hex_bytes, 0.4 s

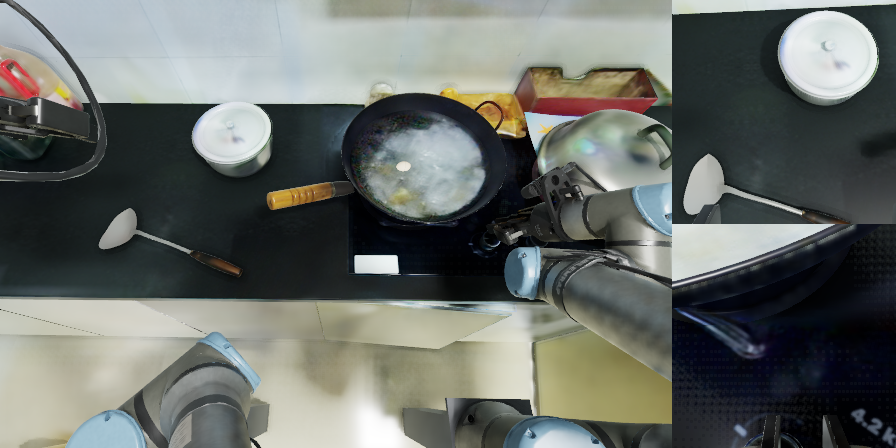R 354 685 338, -34 87 37, 82 8 56, 26. L -356 338 301, 3 88 48, 100 0 -5, 88. Camera 741, -1 89 45, 100 1 0

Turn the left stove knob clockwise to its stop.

7F17FF82F81D8197F3B21800800800800800800000
